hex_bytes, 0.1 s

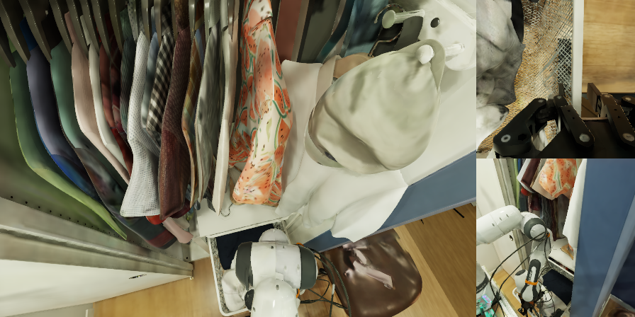R 161 1310 -107, 30 95 -10, 25 -18 -95, 36. Camera 1036, 0 88 48, 100 -1 0

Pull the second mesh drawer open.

800807806800800800978
